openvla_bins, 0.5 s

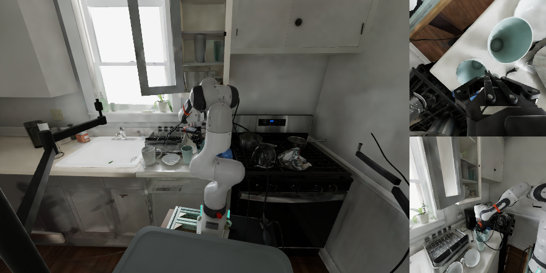R -50 82 1294, 9 95 31, -76 -14 64, 3. Camera 705, 0 -92 -39

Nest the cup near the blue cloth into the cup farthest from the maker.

127 51 95 128 127 128 1
